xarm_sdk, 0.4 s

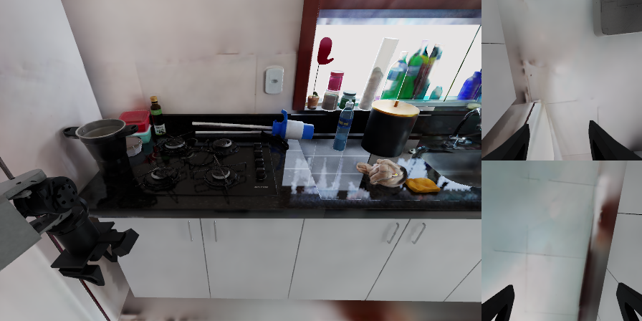R 421 -692 81, 0 20 -98, 100 9 2, 89. L 448 347 114, -2 -17 -99, -99 11 0, 51. Base. Head 0 33. Camera 152 59 587, 84 0 -55, 0 -100 0
right.set_servo_cartesian([421.5, -692.0, 81.0, 178.9, -11.6, 95.4])
right.set_gripper_position(842)
left.set_servo_cartesian([448.5, 347.4, 113.7, 179.9, -9.7, -96.1])
left.set_gripper_position(481)
base.move(0.0, 0.0, 0.0)
head.move(0.0, 33.3)

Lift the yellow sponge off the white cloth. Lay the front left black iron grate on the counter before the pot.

right.set_servo_cartesian([420.2, -702.8, 86.0, 179.8, -10.9, 97.1])
left.set_servo_cartesian([445.1, 347.3, 115.5, 178.8, -9.1, -98.3])
left.set_gripper_position(485)
